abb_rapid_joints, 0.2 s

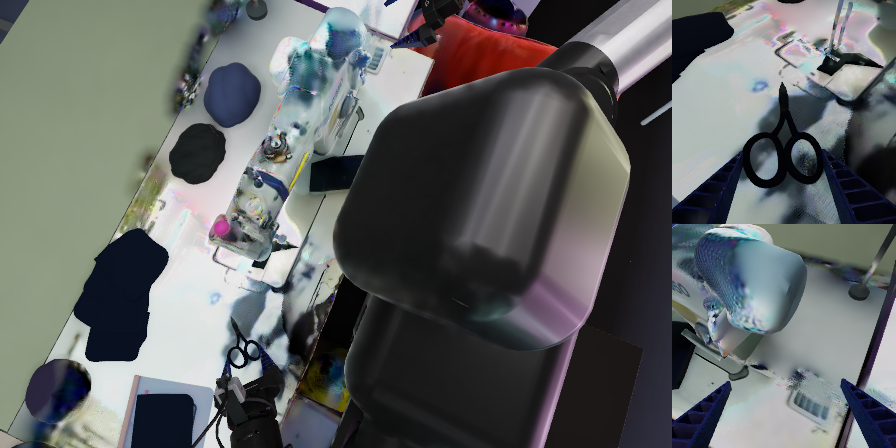R joints 65 -76 -37 -92 19 -50 -11, 246 -520 198, 71 38 -60, 49 -87 2, 103. L joints 29 88 -23 -123 41 -10 84, 259 266 84, 59 -55 -59, -69 -73 0, 73. Camera 133 57 899, 7 -16 -98, -92 -39 0
T_ROB_R: MoveAbsJ [64.6,-76.2,-36.6,-92.1,19.1,-49.6,-10.8], vmax, fine, tool0;
T_ROB_R: g_MoveTo 103.4;
T_ROB_L: MoveAbsJ [28.7,87.6,-23.5,-122.5,40.9,-10.3,83.9], vmax, fine, tool0;
T_ROB_L: g_MoveTo 73.5;

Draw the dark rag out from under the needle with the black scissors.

T_ROB_L: MoveAbsJ [26.2,86.8,-24.9,-120.8,38.9,-11.5,82.2], vmax, fine, tool0;
T_ROB_L: g_MoveTo 32.6;
